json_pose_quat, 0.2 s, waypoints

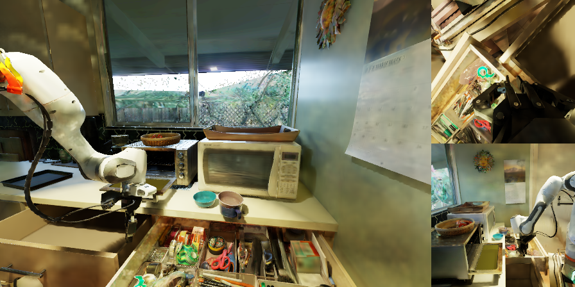R 342 -16 213, -24 -7 -97, 44 88 -17, 26. Camera 25 -580 689, 86 48 -19, 49 -87 0
{"arm": {"position": [0.342, -0.016, 0.213], "rotation": [0.109, -0.234, -0.964, 0.061], "gripper": 0.026}}

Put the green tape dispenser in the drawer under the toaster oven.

{"arm": {"position": [0.331, -0.052, 0.216], "rotation": [0.097, -0.357, -0.928, 0.029]}}
